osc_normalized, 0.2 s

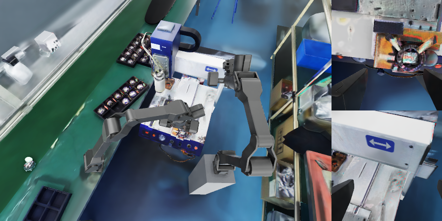R 354 -309 283, 76 0 -65, -1 -100 0, 86. L 186 -100 93, 23 -3 -97, -22 -98 -2, 58. Camera -184 -42 875, 51 1 -86, 2 -100 0

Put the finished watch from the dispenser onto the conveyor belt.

[0.000, 0.000, 0.000, 0.000, 0.000, 0.000, -1.00, -0.050, -0.148, -0.104, 0.020, 0.066, -0.023, -0.35]
